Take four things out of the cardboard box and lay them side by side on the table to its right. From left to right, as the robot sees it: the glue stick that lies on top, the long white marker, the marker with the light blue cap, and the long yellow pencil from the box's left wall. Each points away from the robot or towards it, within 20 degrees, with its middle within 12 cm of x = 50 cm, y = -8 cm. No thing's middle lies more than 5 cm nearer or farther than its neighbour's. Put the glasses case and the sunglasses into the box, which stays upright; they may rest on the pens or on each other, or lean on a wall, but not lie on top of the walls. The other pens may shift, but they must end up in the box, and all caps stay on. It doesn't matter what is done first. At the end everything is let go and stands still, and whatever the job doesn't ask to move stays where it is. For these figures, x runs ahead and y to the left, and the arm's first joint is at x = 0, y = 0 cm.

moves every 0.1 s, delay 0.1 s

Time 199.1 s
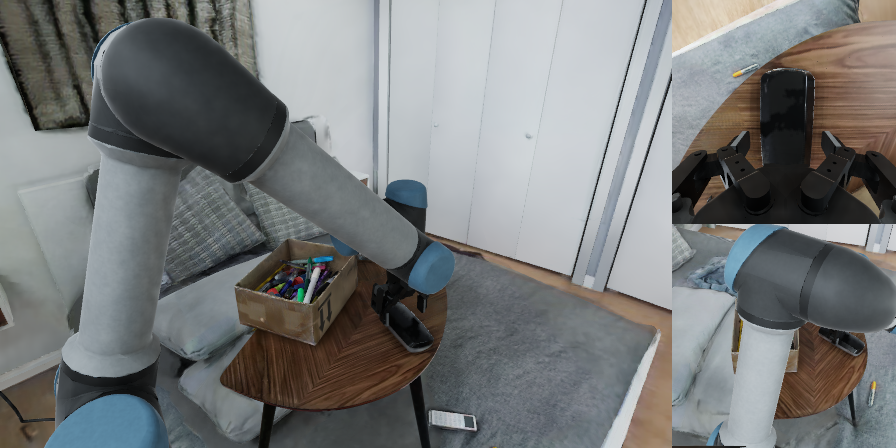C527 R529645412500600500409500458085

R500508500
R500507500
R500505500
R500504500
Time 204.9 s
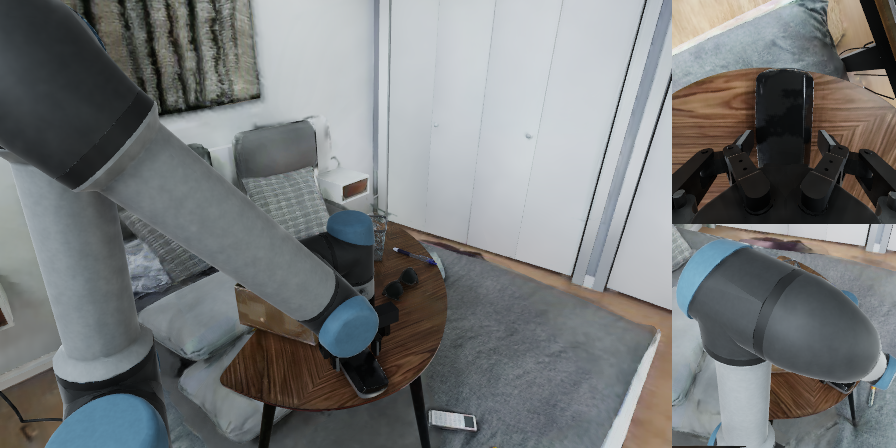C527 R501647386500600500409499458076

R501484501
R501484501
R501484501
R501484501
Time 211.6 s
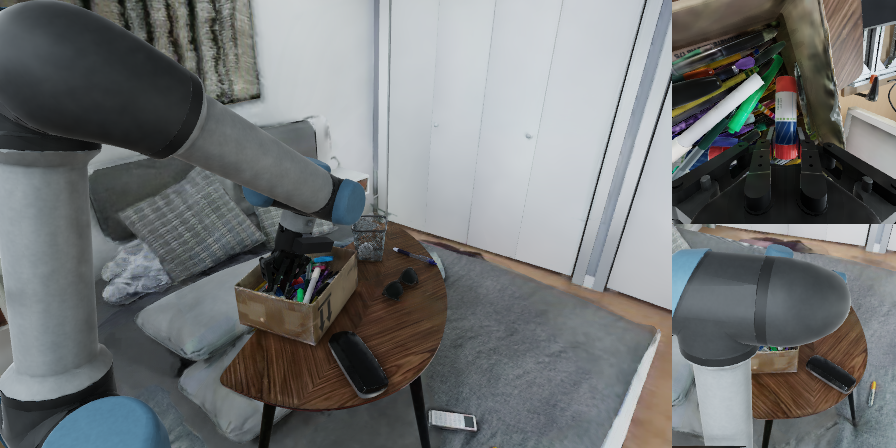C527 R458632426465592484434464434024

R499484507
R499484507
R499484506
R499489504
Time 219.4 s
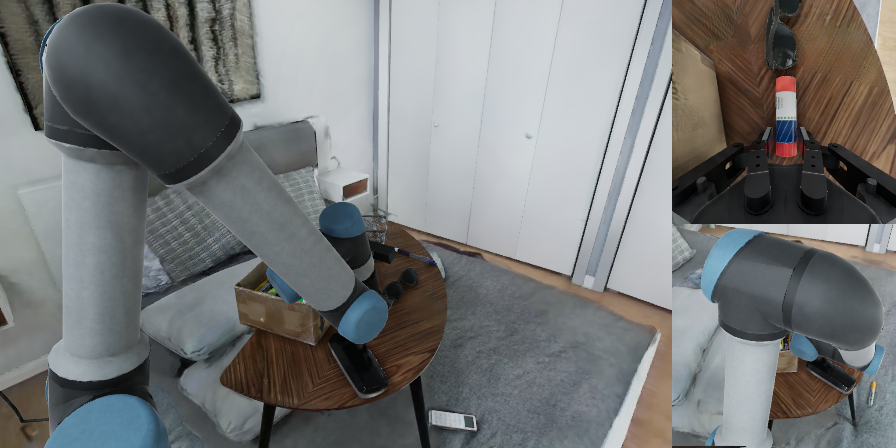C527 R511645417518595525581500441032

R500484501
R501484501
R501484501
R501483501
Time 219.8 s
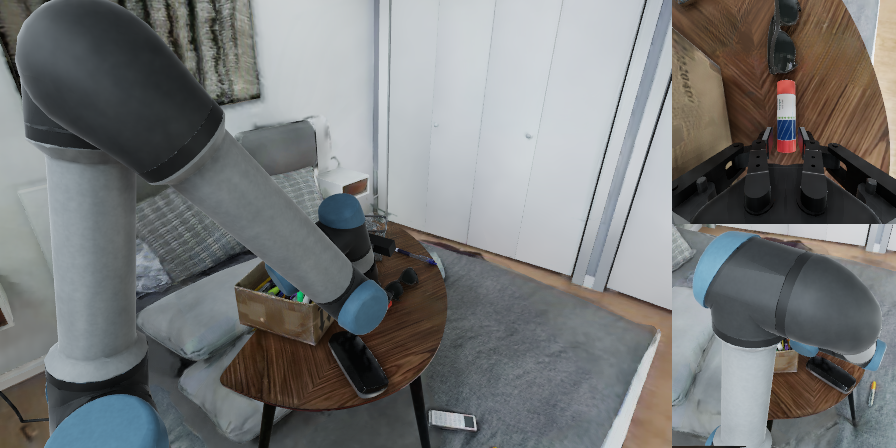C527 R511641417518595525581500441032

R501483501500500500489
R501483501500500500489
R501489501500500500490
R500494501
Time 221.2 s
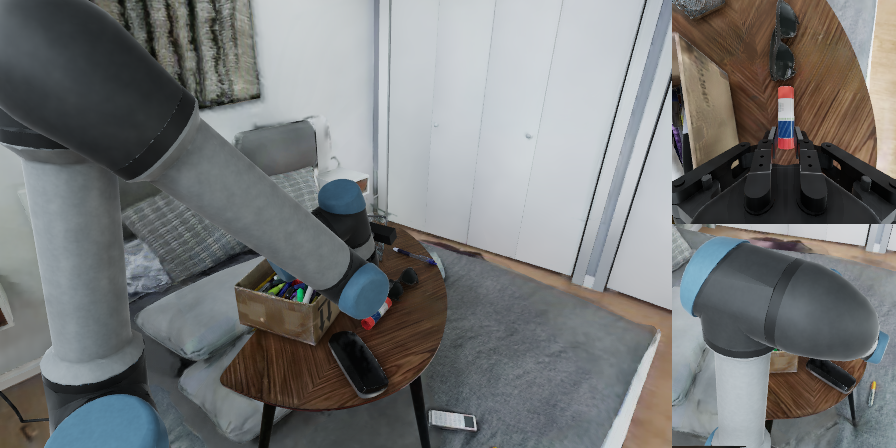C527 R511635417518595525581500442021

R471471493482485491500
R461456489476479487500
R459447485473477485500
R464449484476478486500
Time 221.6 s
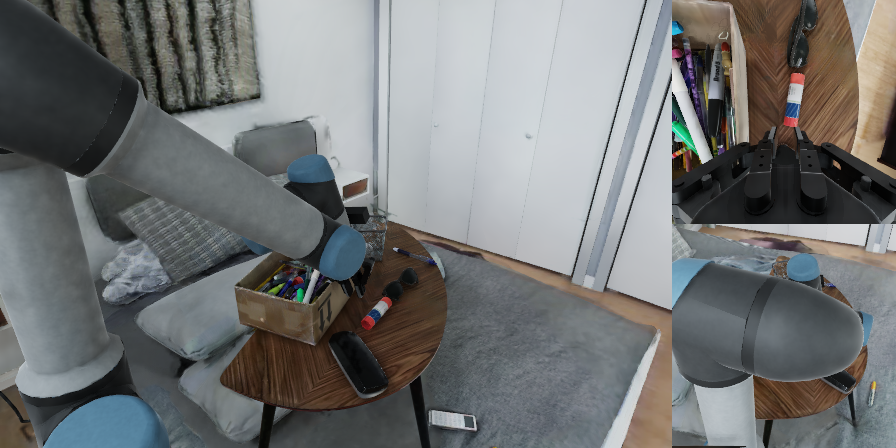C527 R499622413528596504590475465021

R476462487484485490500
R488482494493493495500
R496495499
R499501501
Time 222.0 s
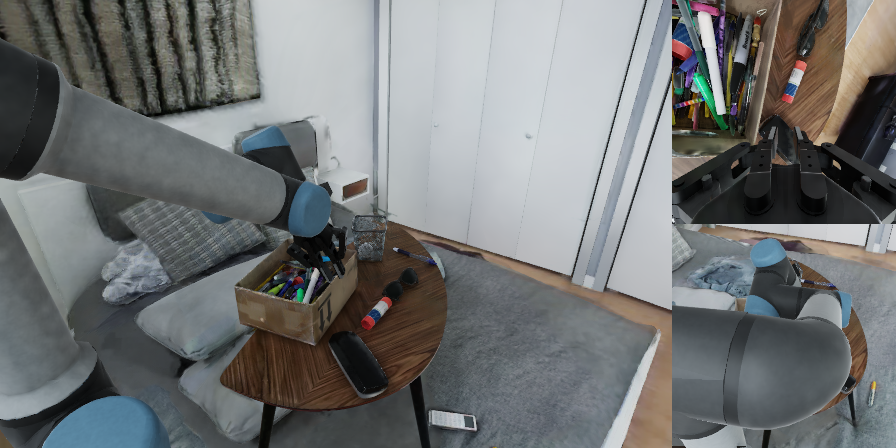C527 R493612410537593495591463481021

hold
hold
R489512508499499500500
R463538525497497499500
R437561537496496497500
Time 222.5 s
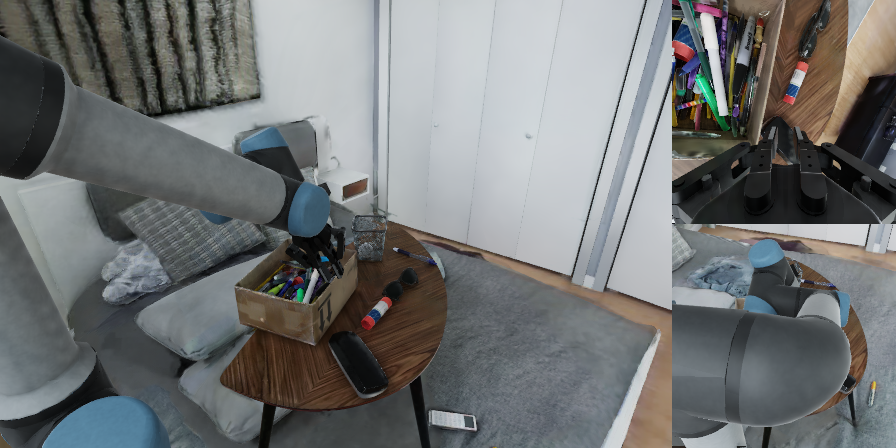C527 R489616413537593494591462482021

R437558532497496497500
R464532515498498498500
R490510503
R500502499
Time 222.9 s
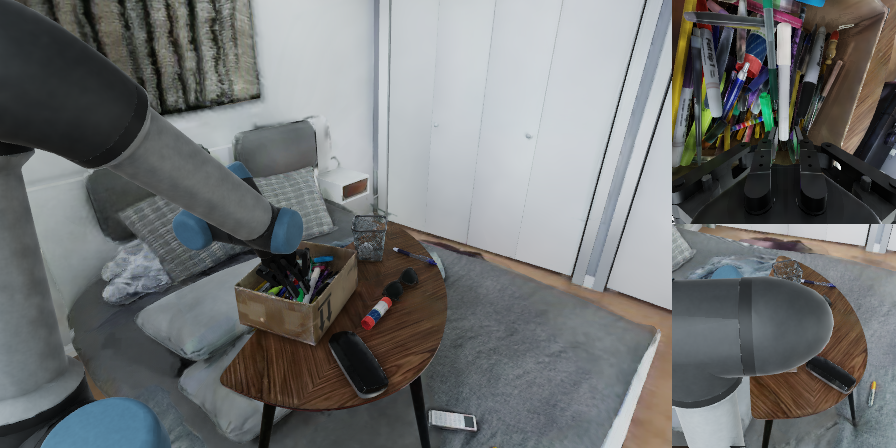C527 R473630422540591493590459487021

hold
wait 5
R501504499
R503508499
R504511499
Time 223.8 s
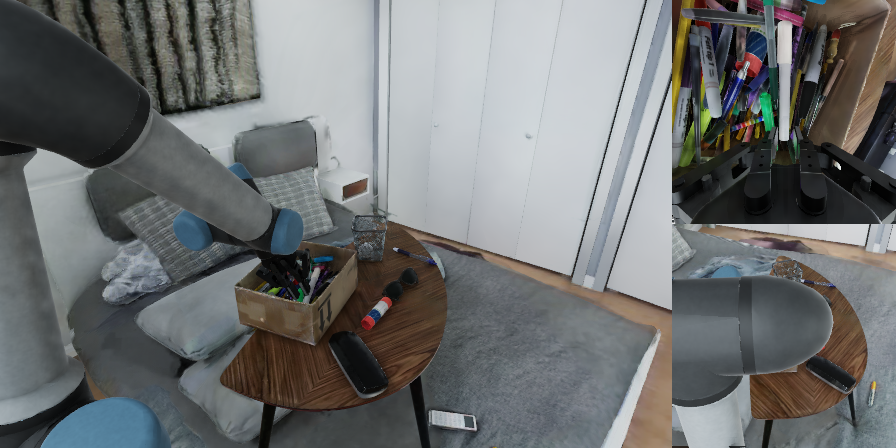C527 R473632421540591493590459487021

R504511499
R503507499
R502505499
R502504499
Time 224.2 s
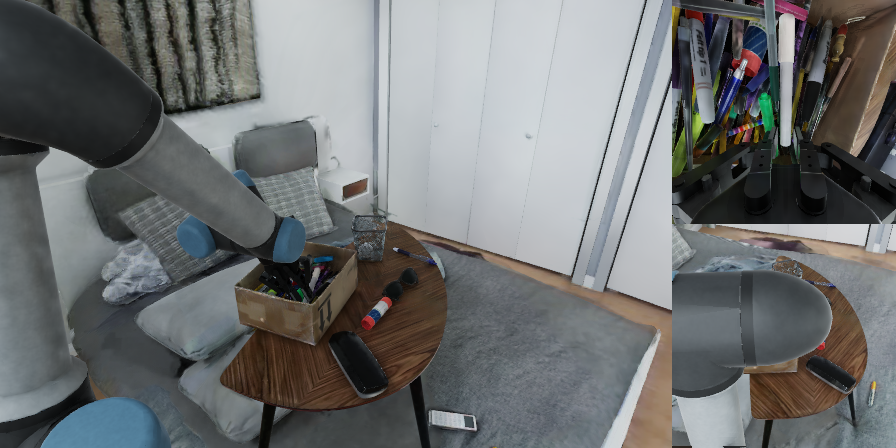C527 R474635421540591493590459487021

R502505499
R502504500
R502502500
hold
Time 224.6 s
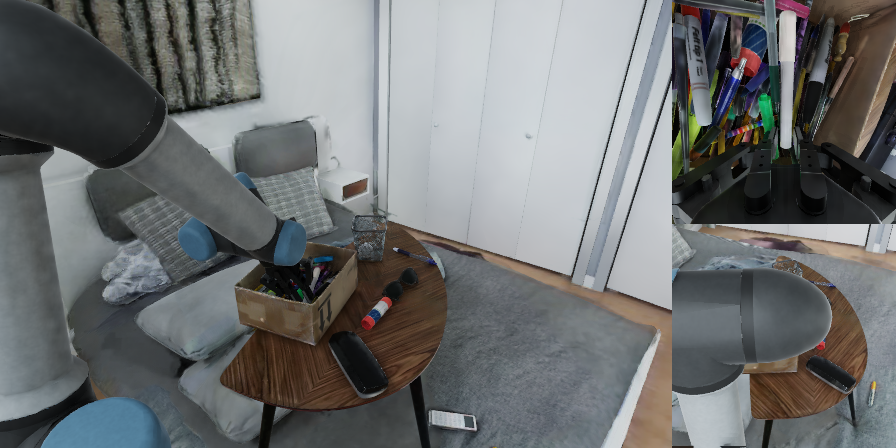C527 R474636421540591493590459487021

R501499500501501500479
R500499500501501500479
R500498500501501500480
R500498500500500500486
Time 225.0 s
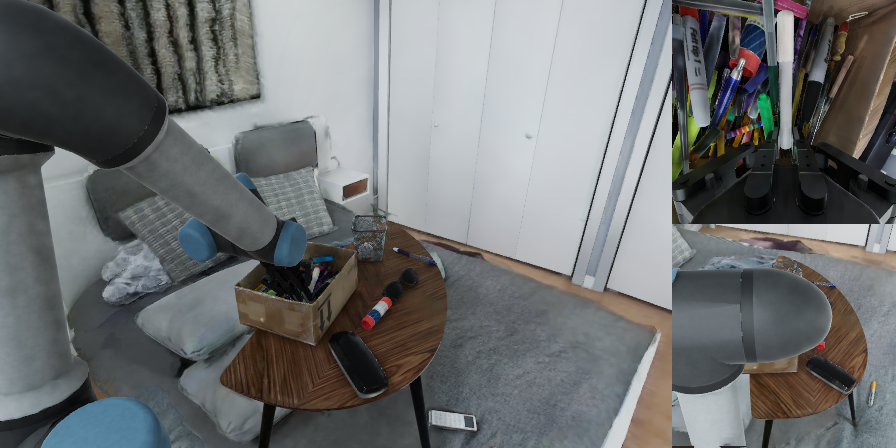C527 R474636421540591493590459486014

R500496500500500500486
R500494500500500500486
R500489500
R501486501
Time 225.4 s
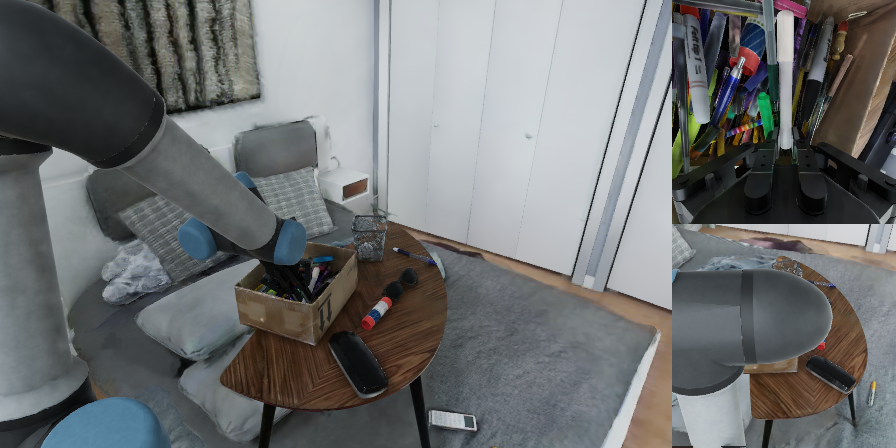C527 R474635421540591492590459486014

R501483501
R501483501
R501488501
R501493502
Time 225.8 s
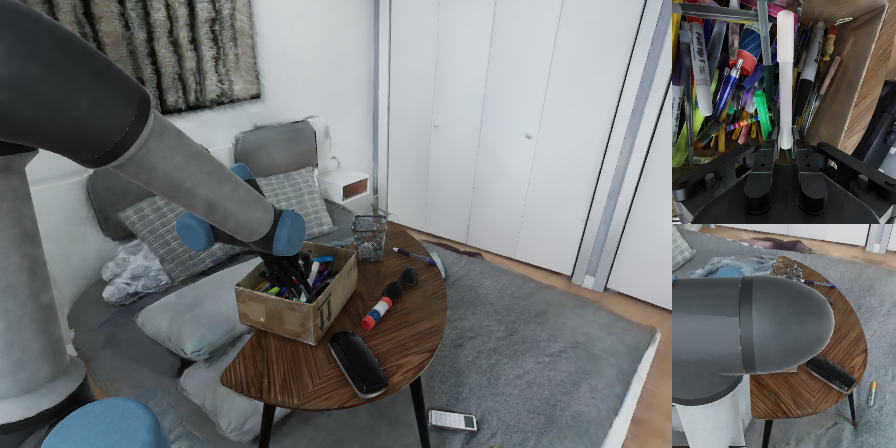C527 R474630421540591492590459486014

R501497501
R501497501
R501498501
R500498501
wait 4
R511487494500501501490
R534460478500503503490
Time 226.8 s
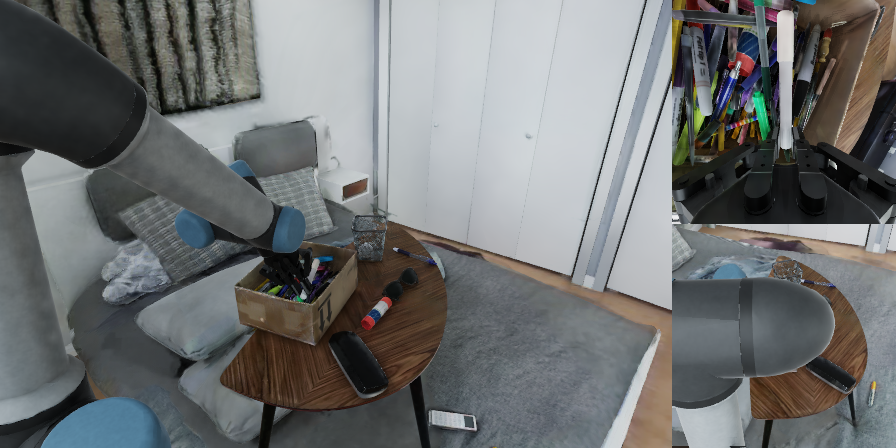C527 R475629421540591492590460486014

R551435460500504504490
R545440459501504503490
R523467476
R507492493
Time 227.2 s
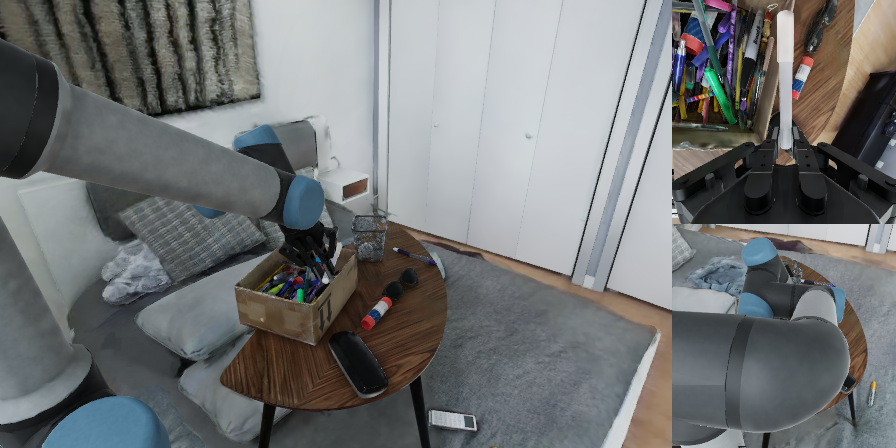C527 R490609408536593491591463482014

hold
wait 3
R507511500501503503490
R526537499503512511490
R549567495507523520490
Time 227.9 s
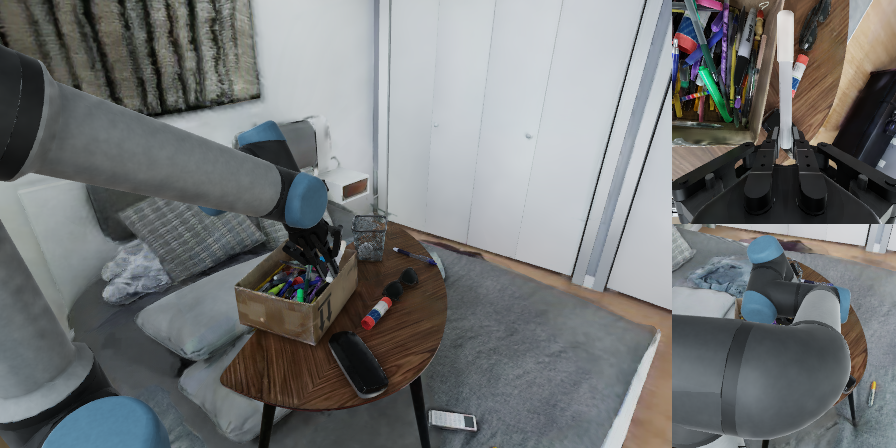C527 R493613408532594491592467477014

R563584489511530525490
R560579485512530523490
R543556487509522516490
R521527493505511508490
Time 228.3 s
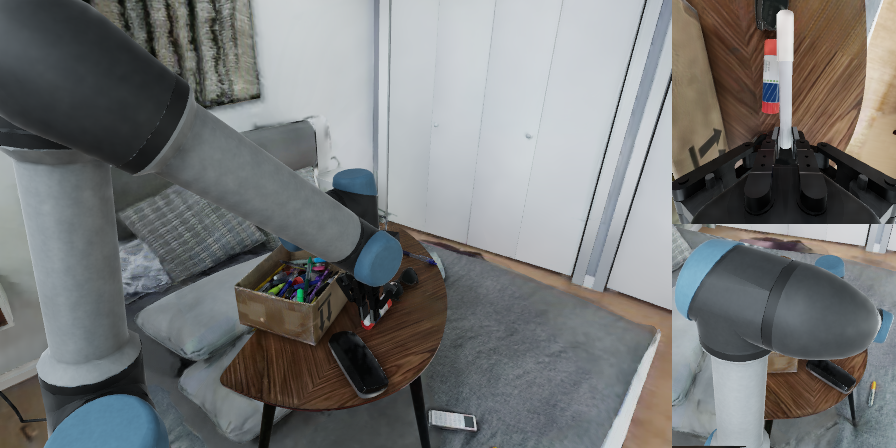C527 R513641404502600498582498443014

R506507498502503502490
hold
hold
hold
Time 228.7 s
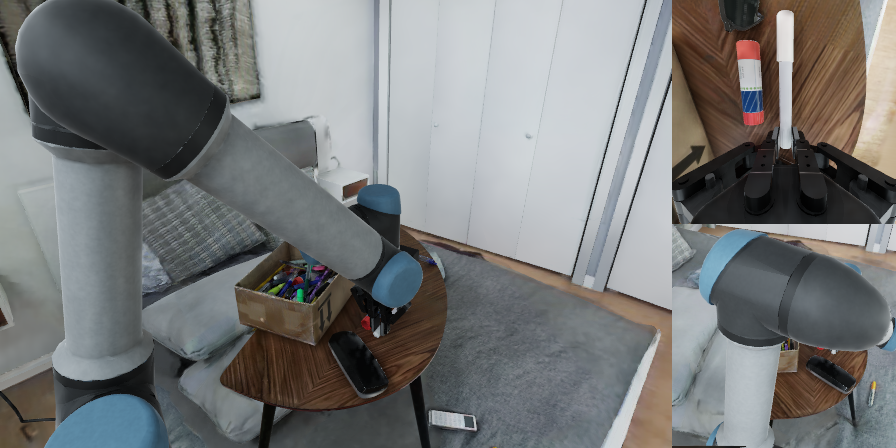C527 R515643403500600500581500441014

R500504500
R500508500
R499511500
R499509500
R499507499
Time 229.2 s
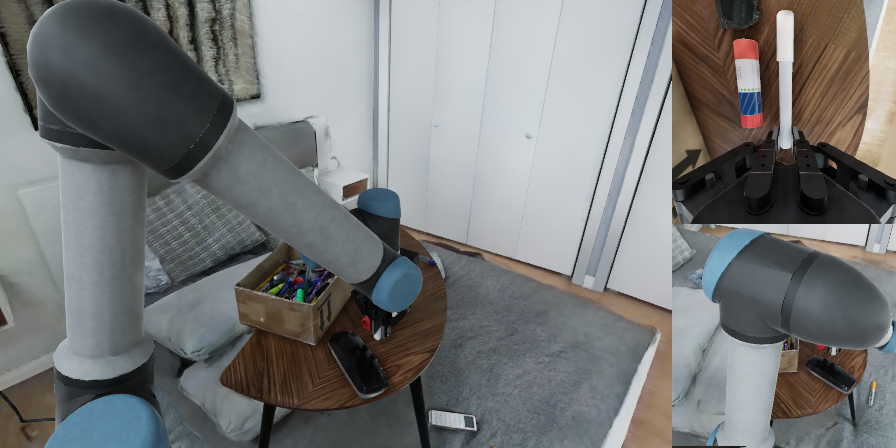C527 R515645403500600500581500441014

R499505500
R499504499
R499504500499500500514
R499503500499500500507
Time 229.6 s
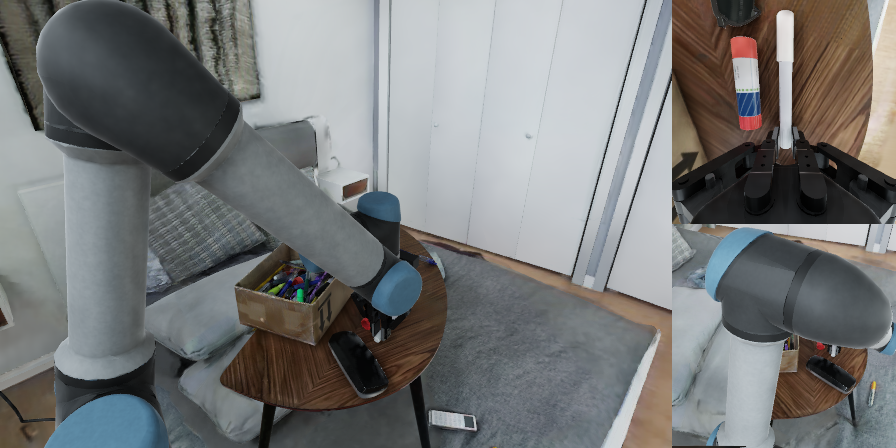C527 R515646403500600500581500441014

R499503500500500500507
hold
R499499500
R499495500
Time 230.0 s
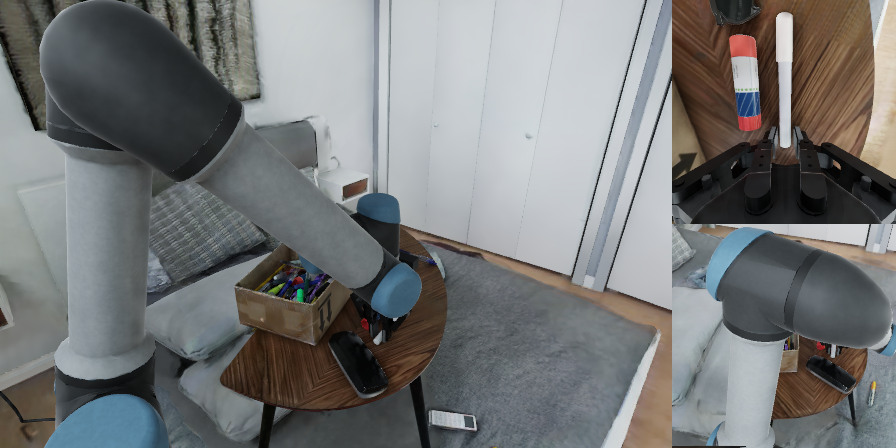C527 R515647403500600500581500441021

R500491500
R500488501
R500486501500500500495
R500485501500500500495
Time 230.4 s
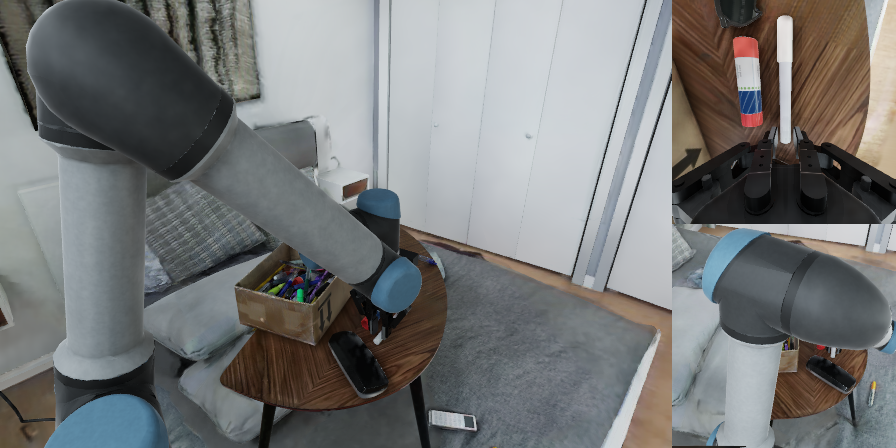C527 R515644403500600500581500441021

R500490501500500500495
R501495501
hold
hold
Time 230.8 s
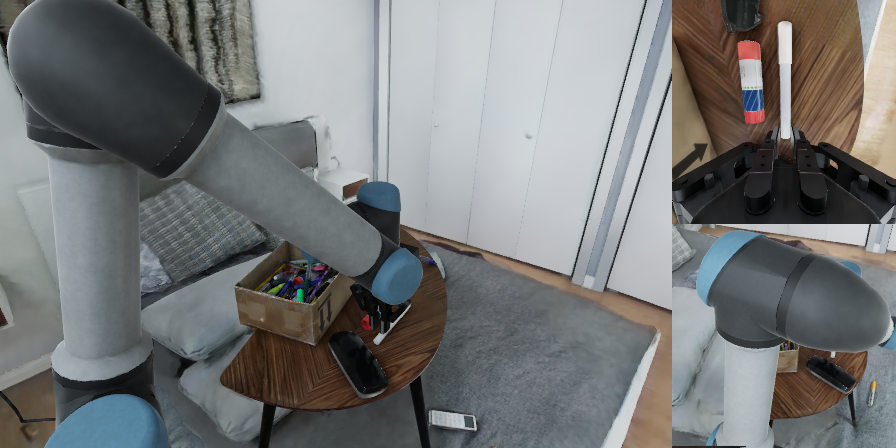C527 R515641403500600500581500441016

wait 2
R498496501501501499500
R494488503503504496500
R487476506506510493500
R479465509510515490500
R472457510514519489500
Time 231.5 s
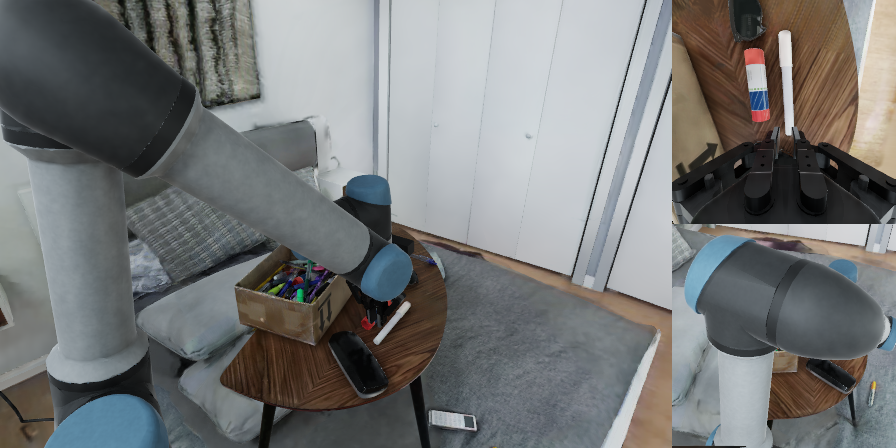C527 R511634405508600506574498433016

R467453510518520488500
R463452508520521489500
R461454505521520490500
R462458502521519493500
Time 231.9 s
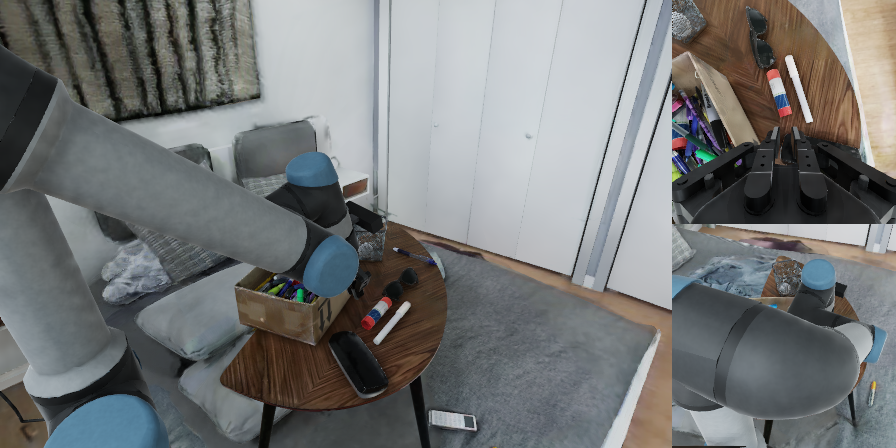C527 R499617408526593525554507416016

R466465500519516495500
R473474499516512497500
R481484499510507498500
R491493500505502499500
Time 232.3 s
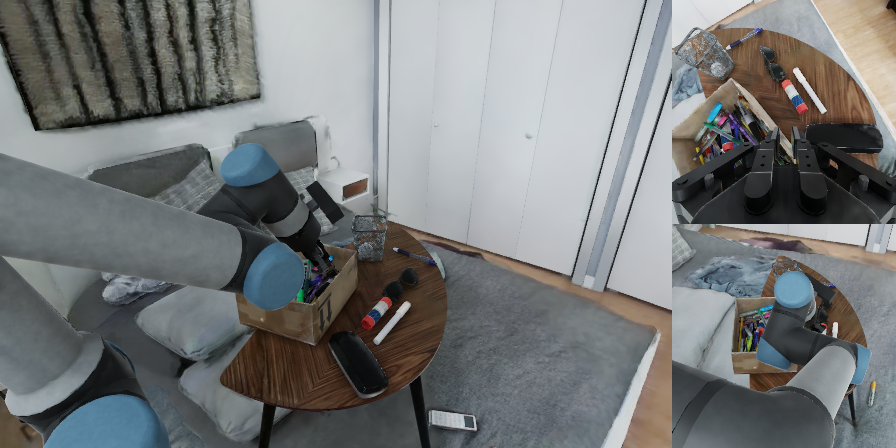C527 R489606408536585538540522411016

R496499500
hold
R498502500
R499501500
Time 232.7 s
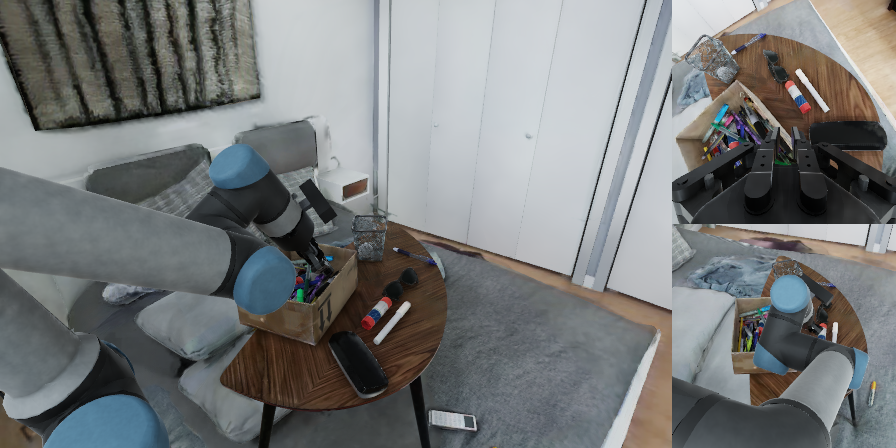C527 R488606408536585539541523412016

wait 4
R501500502
R503501506502502500500
R506502514504503499500
R508503521507505499500
R509504528508505499500
R510505533511506500500
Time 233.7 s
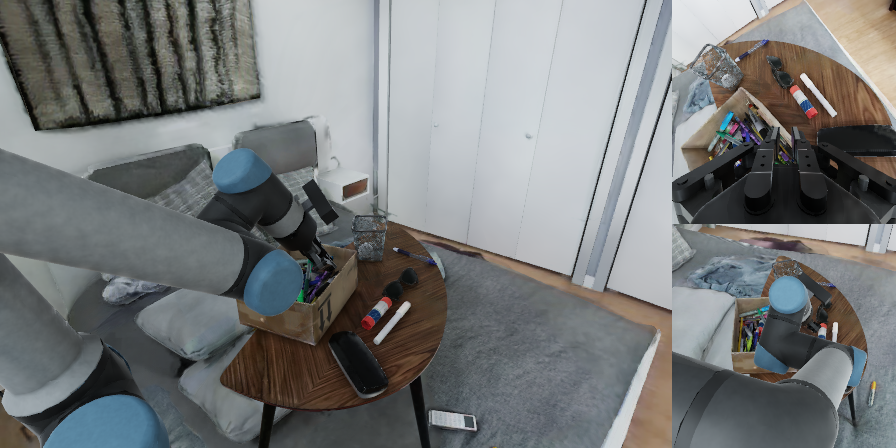C527 R491607414539581543536529412016

R509507538512507500500
R507509541514508500500
R504512543515508501500
R502514542517507501500
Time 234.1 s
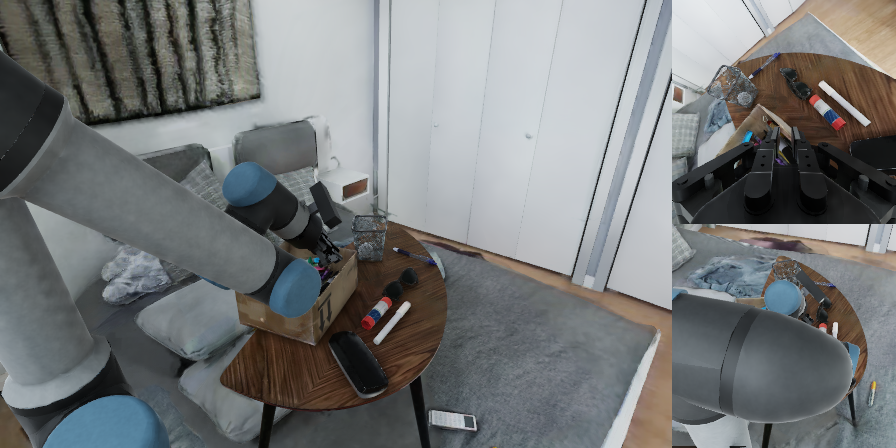C527 R494610428544573552528544415016

R498517541518507502500
R494518539518506503500
R490520537518506504500
R487520533518505505500
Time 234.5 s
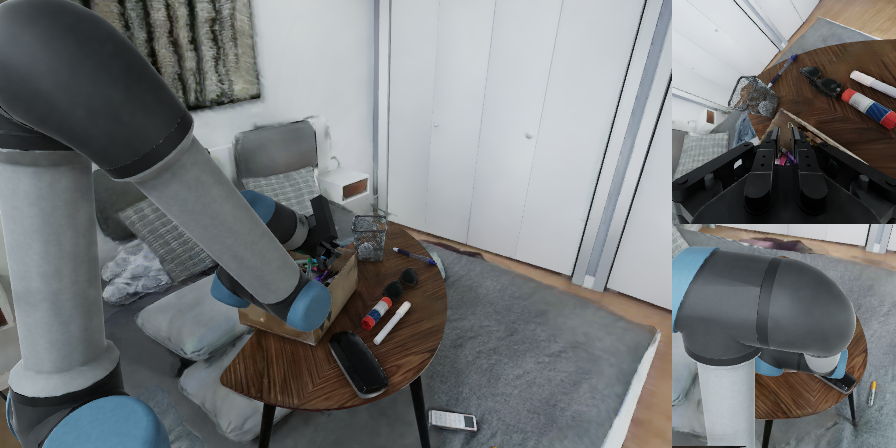C527 R492616442546561564520563425016

R484521528517505505500
R483520523516504505500
R482519519514503505500
R483517515512502504500
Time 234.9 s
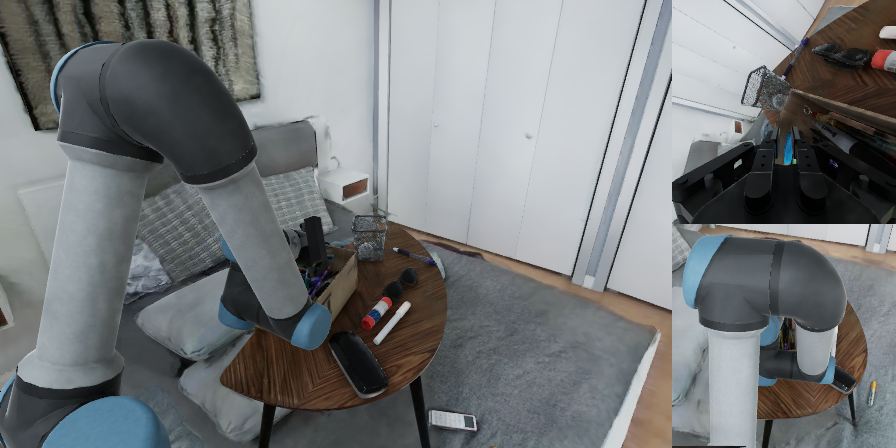C527 R486623451547550573512578439016

R485514511510501504500
R488511507508501503500
R493507504505501502500
R496504502
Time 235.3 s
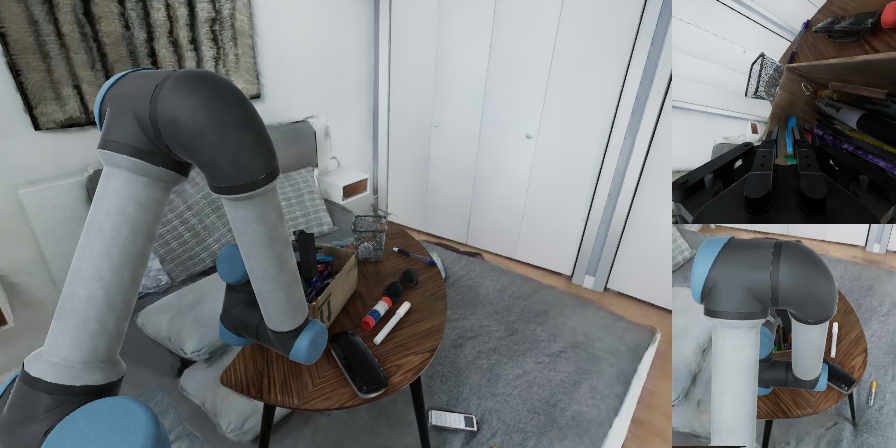C527 R482627454546544577508585448016

R499501502
R500501501
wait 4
R505502500
R509504500
R513505500
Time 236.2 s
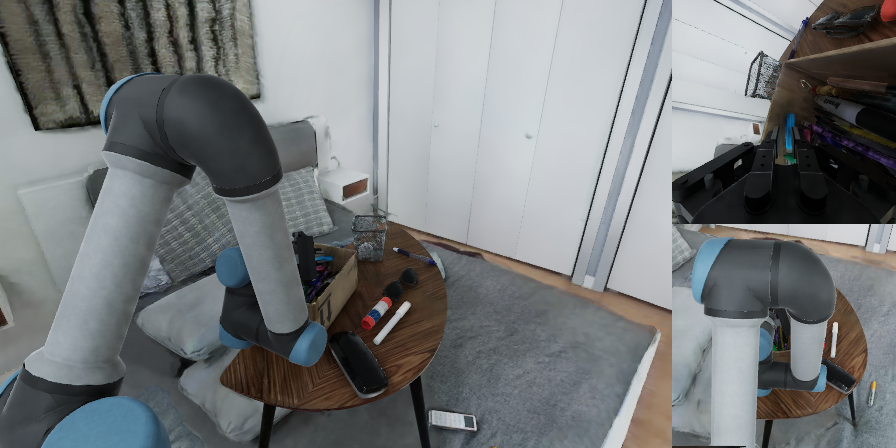C527 R483628454546543577507585448016

R513505500
R511504502
R508504505
R505503506
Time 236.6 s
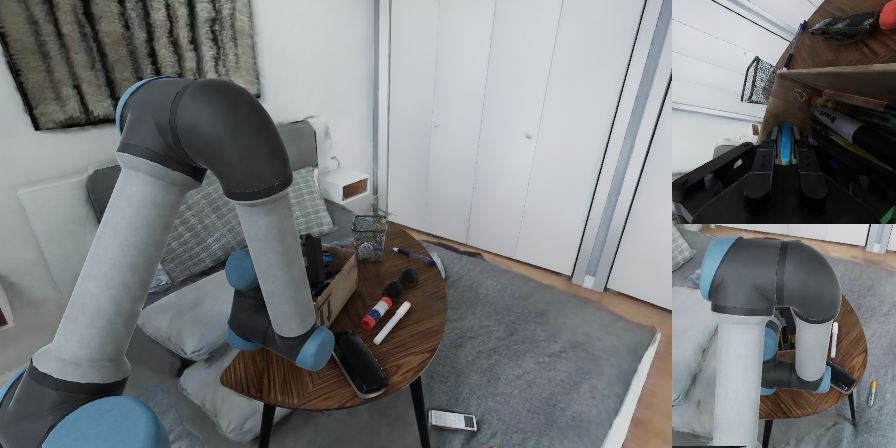C527 R487630455546543577507585448016

R504503505
R503502503
R503502503
R502502502
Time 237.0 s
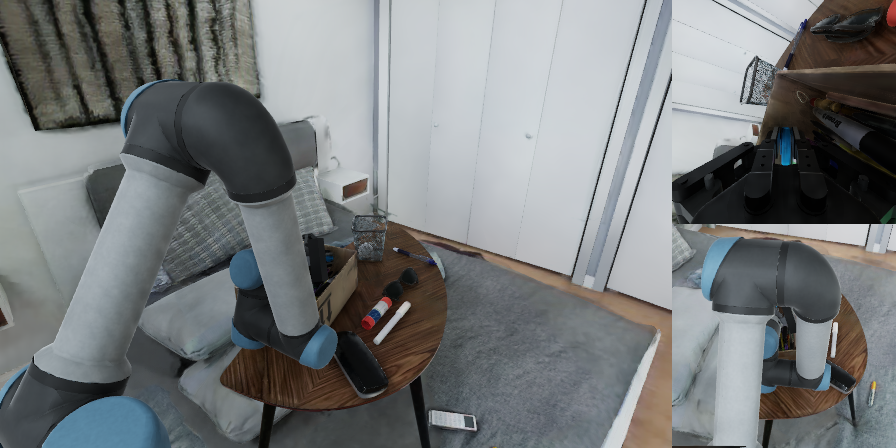C527 R488631456546543577507585448016

R502501502
hold
hold
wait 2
R500500500500500500484
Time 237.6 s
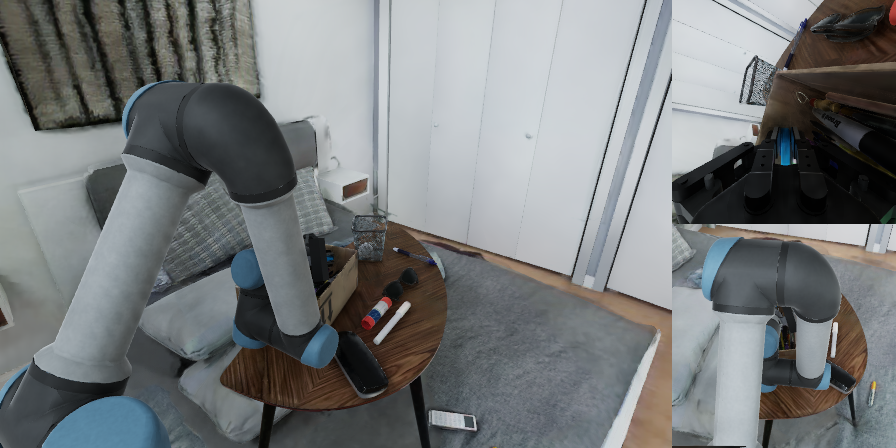C527 R488631457546543577507585448016

R500500500500500500484
R500500500500500500485
R500500500500500500488
R503499498500500500488
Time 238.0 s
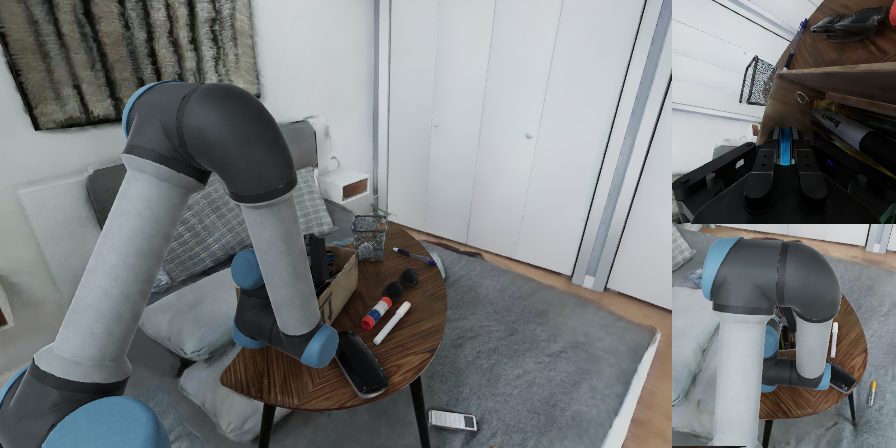C527 R488631457546543577507585448012

R505497496500500500488
R508494495
R508490495
R508488495
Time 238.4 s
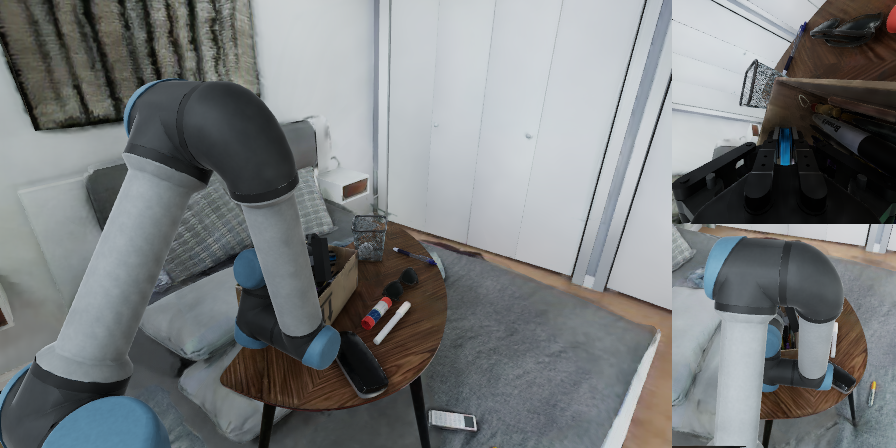C527 R490630456546543577507585448012

R508487495
R508488495
R508487495
R504486495
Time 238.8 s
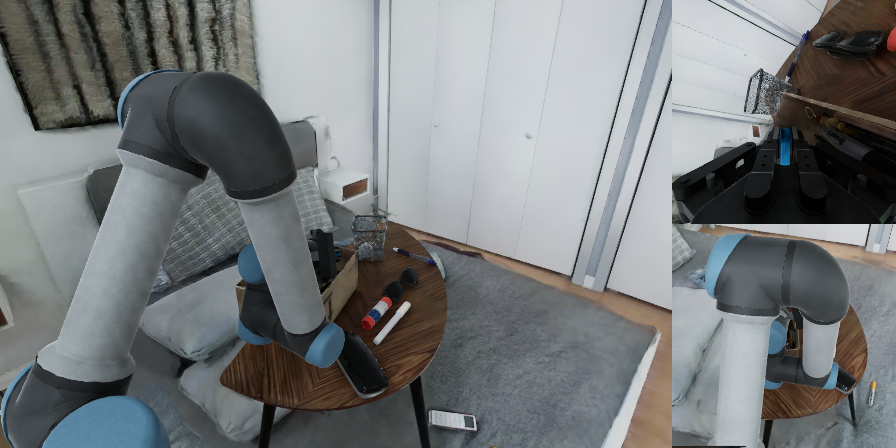C527 R493626454546544577507585448012

R501483496
R498482496
R498482497
R498482496
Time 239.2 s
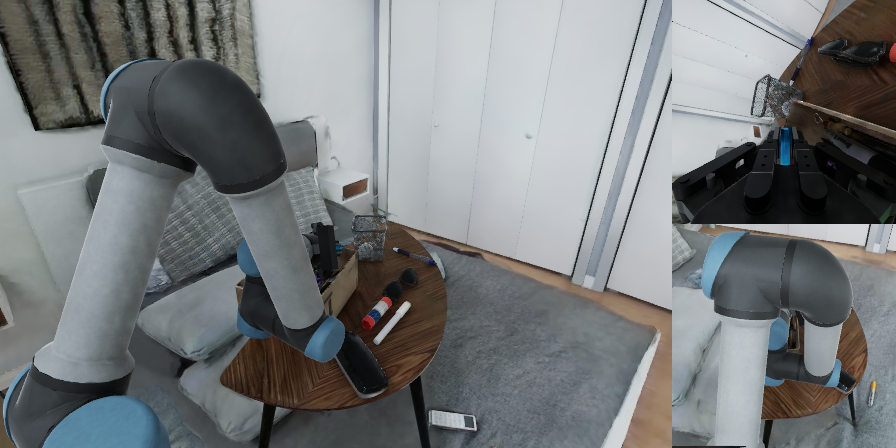C527 R493621453546544577507585448012

R498482497
R498488497
R499494499
R499498499
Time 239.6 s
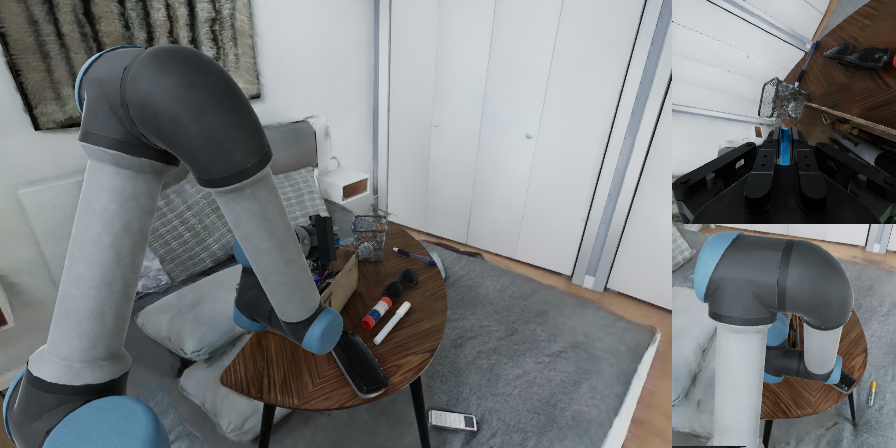C527 R493616452546543577507585448012

R499498499
R499498499
hold
hold
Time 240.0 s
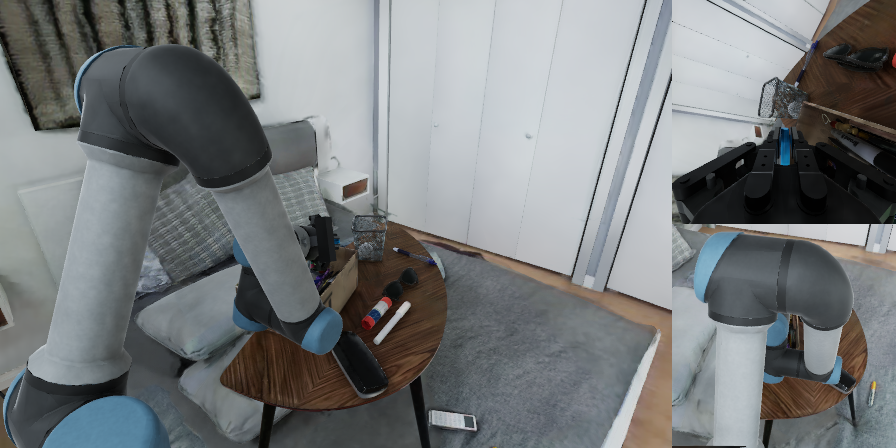C527 R493616452546543577507585448012

hold
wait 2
R504499499499500500490
R513495496497499499490
R527491490493499498490
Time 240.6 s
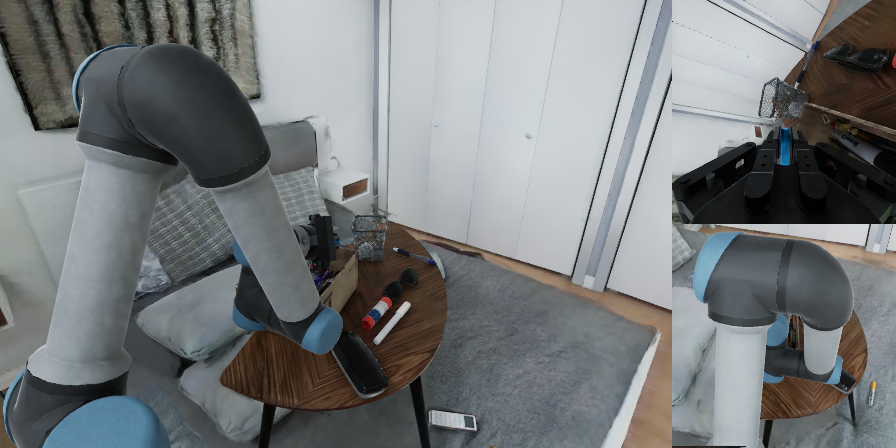C527 R494616451546544577508584447012

R540485484490498496490
R548481477488498496490
R551477471488498496490
R550476465488498496490
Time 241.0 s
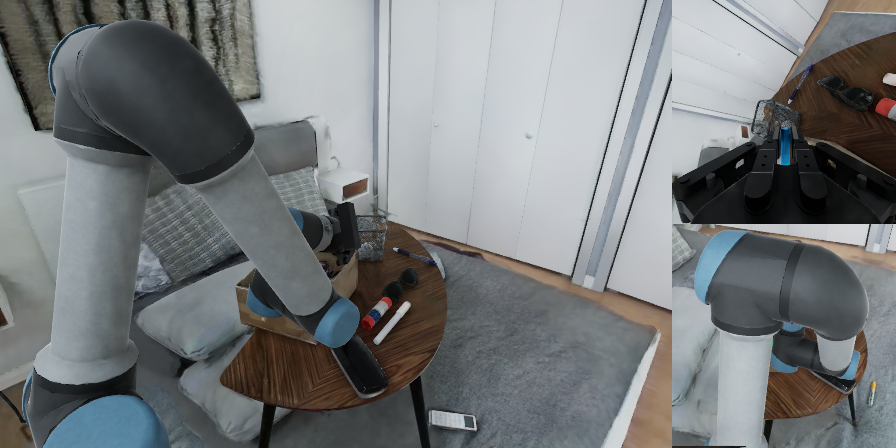C527 R509610444546553571513576436012

R546476462488497497490
R540476462489497497490
R532478465492497498490
R524482472494498499490
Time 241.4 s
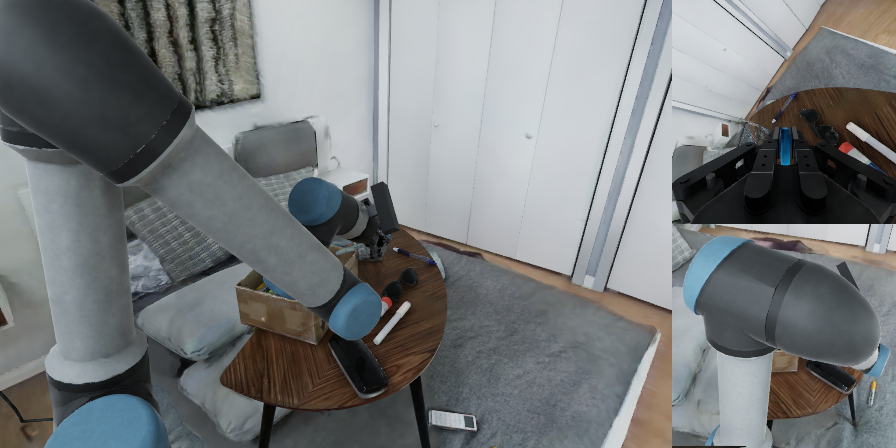C527 R524601430546560565518566427012

R515489481496498500490
R507495492
R502499498
hold
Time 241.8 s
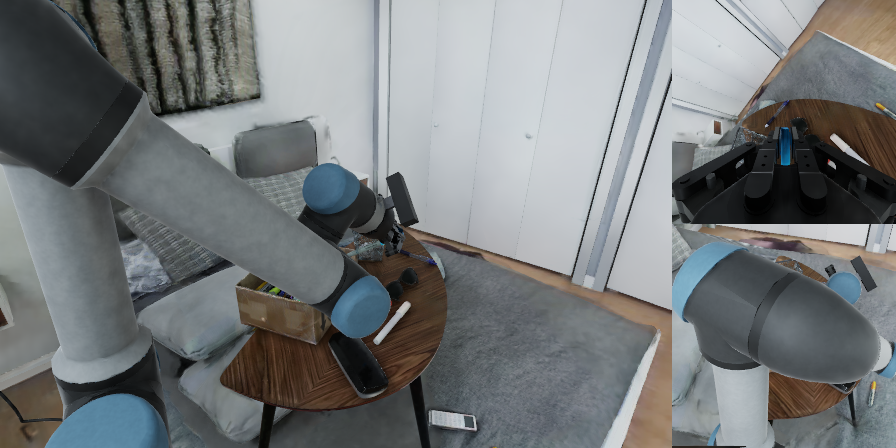C527 R527599425545563564519563425012

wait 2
R502503500
R506509501495498500490
R512519503489495500490
R518528504483492500490
R521537504479488500490
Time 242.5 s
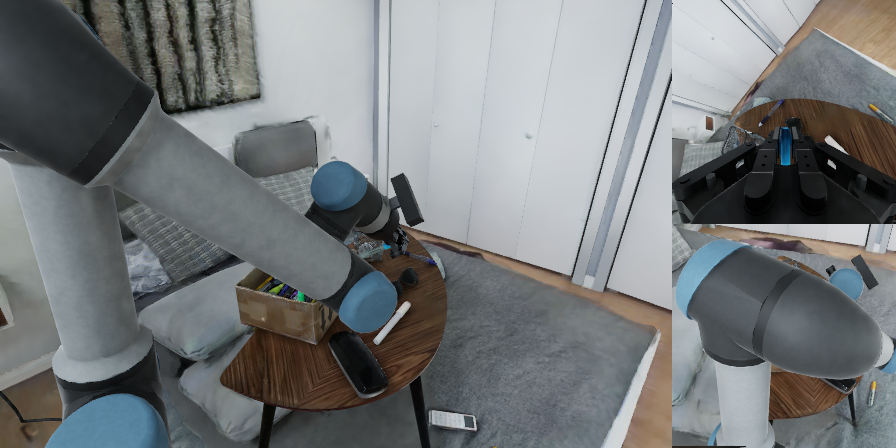C527 R531604426542569559523555419012

R521543503475485501490
R519548502472481502490
R516549500471479504490
R512548497472476505490
